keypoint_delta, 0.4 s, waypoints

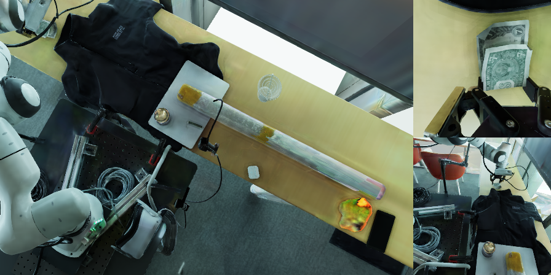R -671 1471 641, 2 100 -1, -34 0 -94, 65. Camera 1480, 1 99 13, 100 -1 0

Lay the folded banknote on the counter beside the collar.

R493499501501500525490500478
